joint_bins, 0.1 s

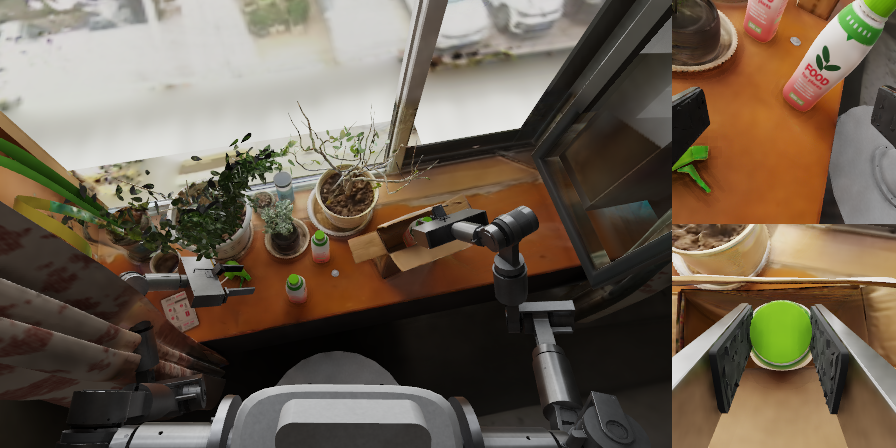R joints 146 -76 -106 -101 34 116 9, 550 -241 295, 51 20 -84, 37 -93 0, 30. L joints -92 -87 80 -116 -60 101 34, 418 290 155, 22 -79 -57, -78 -49 38, 94. Camera 71 20 1309, 42 0 -91, 1 -100 1

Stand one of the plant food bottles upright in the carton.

127 128 129 132 126 127 125 0 130 125 125 131 125 125 140 255
